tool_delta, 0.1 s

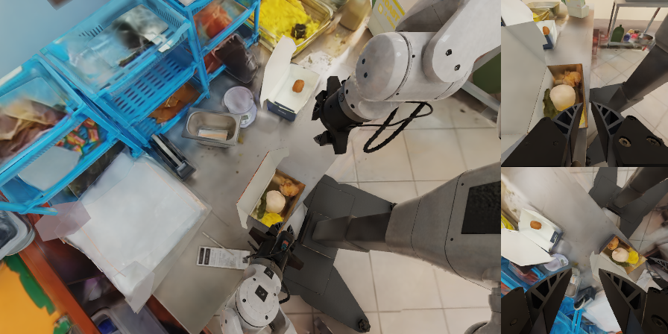R 147 475 232, -15 98 16, 7 17 -98, 43. L 103 662 21, 40 70 59, 82 1 -57, 23. Camera 770, 1 96 28, 100 -1 0

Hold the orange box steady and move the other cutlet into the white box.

R500500500500500500501 L483500494502499496499
